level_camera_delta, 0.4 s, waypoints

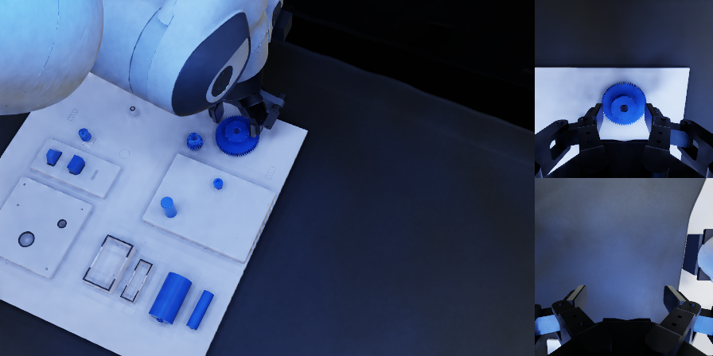R 269 489 39, -1 100 -3, -33 -3 -94, 85. L -42 731 399, 0 100 -1, 92 -1 -39, 47. Camera 787, 0 92 39, 100 0 0

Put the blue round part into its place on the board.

L500518498500500500501
